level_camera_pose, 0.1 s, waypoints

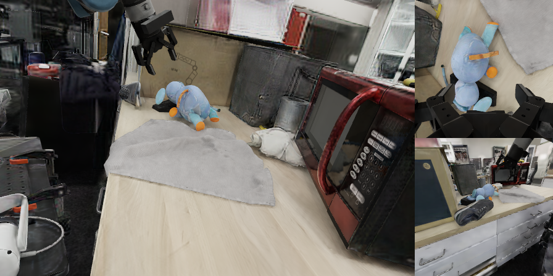R -126 101 831, 41 83 37, -58 55 -60, 85. Camera 297, 7 36 93, 98 -18 0
R468525458541583537442555440085

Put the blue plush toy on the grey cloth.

R470534477550575543443566451085
